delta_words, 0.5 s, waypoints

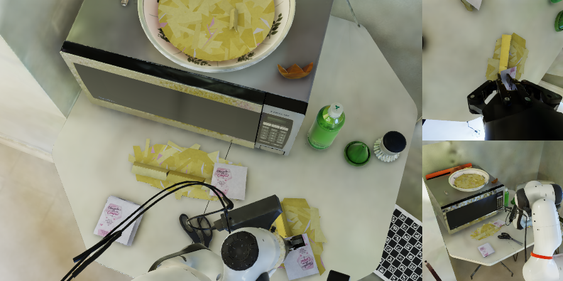R 157 1186 147, 35 93 13, 89 -37 25, 22. Camera 1218, -2 94 34, 100 2 0

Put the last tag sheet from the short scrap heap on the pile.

R right 28 up 45 away 6 tipaway 0 close 22
